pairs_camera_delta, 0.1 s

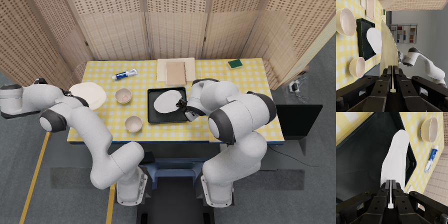R 69 -44 1268, -58 -9 81, -54 -70 -47, 3. L -575 -107 1146, 99 -3 15, 12 -48 -87, 3. Camera 1233, -2 -46 -89

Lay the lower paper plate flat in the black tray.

R: position x=-6 y=+1 z=+27 rotation rx=+0.0 ry=+0.5 rz=+0.0 grip=-3 | L: position x=+0 y=+0 z=+0 rotation rx=+0.0 ry=+0.2 rz=+0.0 grip=-3
